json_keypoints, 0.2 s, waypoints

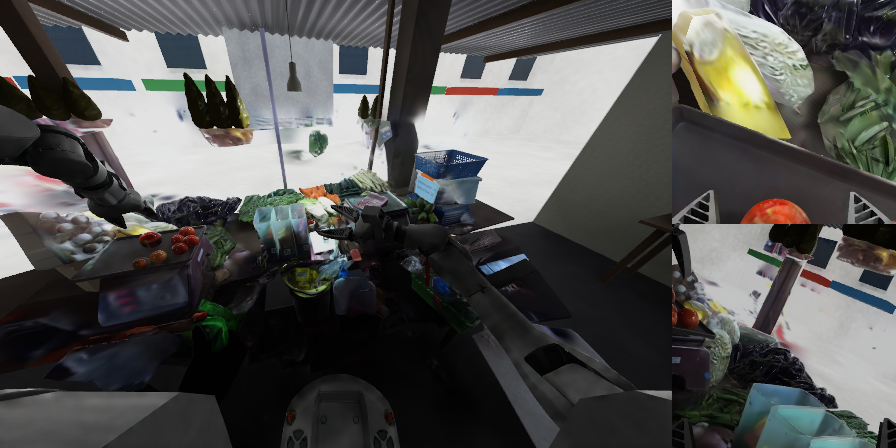R 461 55 371, 46 88 -9, 82 -39 41, 104. L 444 695 374, 48 39 -78, 63 -78 0, 72. Base. Camera -99 25 722, 83 0 -55, 0 -100 0
{"right": {"points": [405.7, -50.6, 381.7, 410.4, 79.4, 345.2, 512.5, 30.8, 396.6]}, "left": {"points": [386.3, 648.1, 468.1, 473.2, 659.5, 374.2, 415.2, 731.0, 374.3]}, "base": [0.0, 0.0, 0.000]}

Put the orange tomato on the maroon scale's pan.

{"right": {"points": [405.9, -50.7, 381.5, 410.2, 79.5, 344.9, 512.9, 30.7, 396.7]}, "left": {"points": [385.7, 647.4, 467.5, 473.2, 657.9, 373.3, 413.8, 731.3, 373.7]}}
